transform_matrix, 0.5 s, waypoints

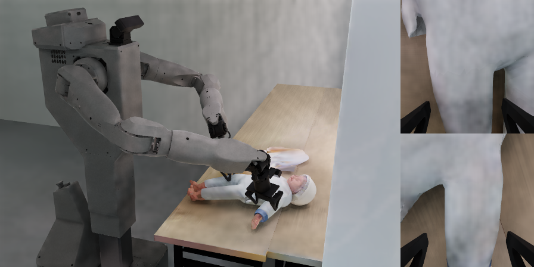R 759 -163 65, 11 32 -94, 94 -35 -1, 79. L 577 -4 75, 37 -29 -88, 0 -95 32, 75. Base. Head 0 52. Camera 1010 -1623 881, -31 89 -34, 94 33 0
right matrix: 0.327 0.939 0.112 0.759 0.882 -0.345 0.320 -0.163 0.339 -0.006 -0.941 0.065; gripper: 0.079
left matrix: 0.929 0.004 0.369 0.577 0.121 -0.948 -0.294 -0.004 0.349 0.318 -0.881 0.075; gripper: 0.075
base: 0.000 0.000 0.000
head: 0.000 0.907

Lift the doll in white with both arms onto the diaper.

right matrix: 0.330 0.938 0.108 0.760 0.882 -0.347 0.320 -0.158 0.337 -0.010 -0.941 0.048
left matrix: 0.929 0.009 0.369 0.584 0.128 -0.946 -0.297 -0.009 0.347 0.323 -0.881 0.061; gripper: 0.076
